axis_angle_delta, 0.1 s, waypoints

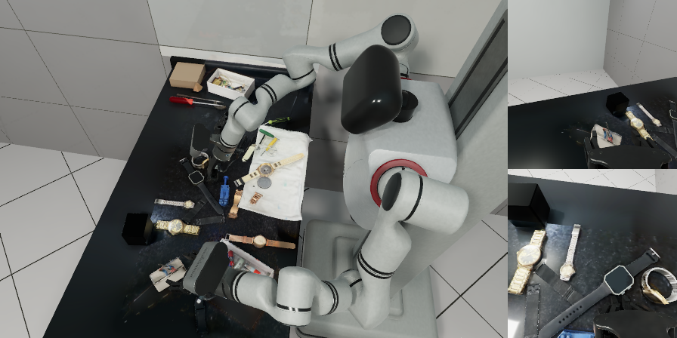R 470 -43 12, 38 8 -92, 21 -98 0, 12. L 422 323 186, 76 -23 -60, -28 -96 1, 63. Camera 211 563 966, 10 -57 -82, -98 -17 0

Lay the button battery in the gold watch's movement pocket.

right position: -0.1 0.0 -0.2; rotation: -0.94 -0.30 0.17 0.1; gripper: 0.3
